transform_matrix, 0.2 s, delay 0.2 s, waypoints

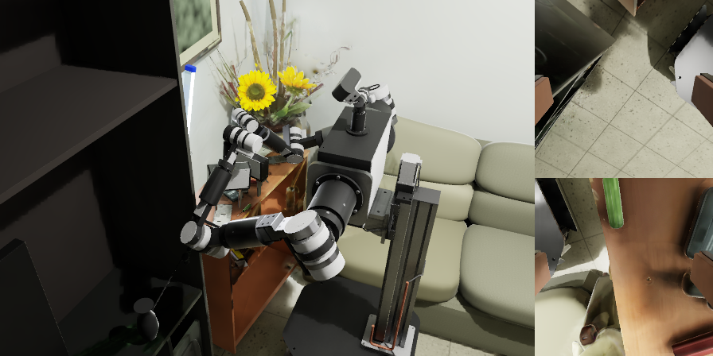R 420 -101 75, 1 2 -100, 95 -31 0, 74. L 391 167 193, 8 0 -100, -81 -58 -7, 74. Camera -254 1393 1252, 31 -77 -56, -93 -37 0
right matrix: 0.309 0.951 0.007 0.420 0.951 -0.309 0.023 -0.101 0.024 0.000 -1.000 0.075; gripper: 0.074
left matrix: 0.576 -0.813 0.079 0.391 -0.816 -0.578 0.003 0.167 0.043 -0.066 -0.997 0.193; gripper: 0.074

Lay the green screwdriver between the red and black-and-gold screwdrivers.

right matrix: 0.284 0.959 0.008 0.421 0.959 -0.284 0.014 -0.085 0.016 0.004 -1.000 0.071
left matrix: 0.565 -0.819 0.100 0.398 -0.824 -0.567 0.008 0.157 0.050 -0.086 -0.995 0.180
